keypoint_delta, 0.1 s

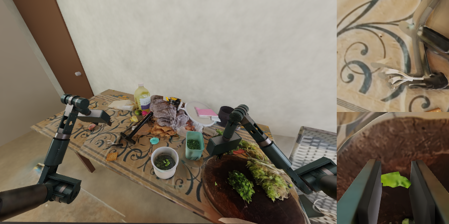R 280 563 369, 0 100 1, 95 0 30, 18. L -407 494 554, 4 88 47, 100 0 -7, 80. Base. Camera 673, 1 58 81, 100 -2 0

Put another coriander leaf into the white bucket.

R460475500506499500496499500 L500500500500500500500500500 B500500500
